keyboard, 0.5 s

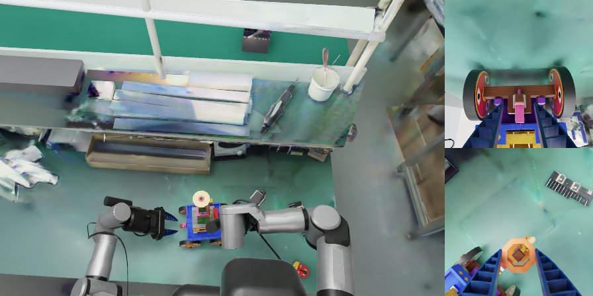R 131 1154 306, 32 87 38, 76 0 -65, 41. L -163 1270 284, 70 72 6, -8 0 100, 39. Camera 1356, 2 89 45, 100 -2 0

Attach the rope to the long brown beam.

R> d3 f12 i1 x12
